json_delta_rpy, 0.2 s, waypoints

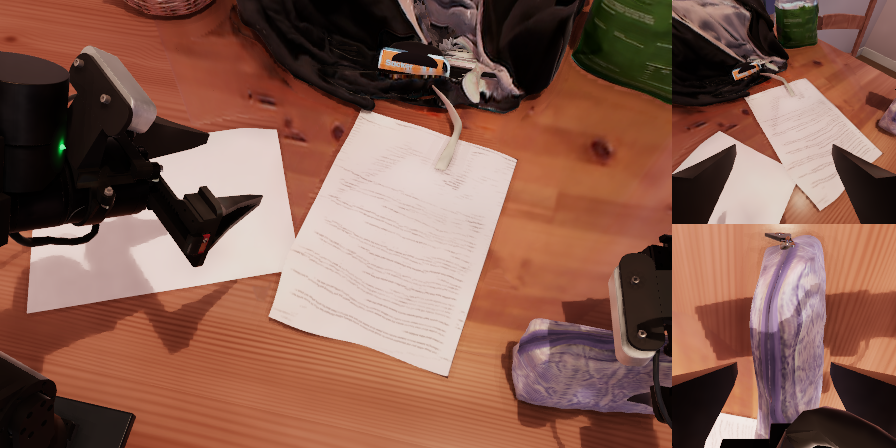R 186 -222 70, 0 17 -99, -99 -11 -2, 75. L 235 176 179, 61 -58 -54, -65 -75 7, 88. Camera -47 12 625, 49 11 -87, 21 -98 0

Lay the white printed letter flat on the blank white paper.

{"right": {"position": {"x": -4.2, "y": -7.2, "z": 25.7}, "rotation": {"roll": -0.4, "pitch": 1.3, "yaw": 0.1}, "grip": 0.86}}
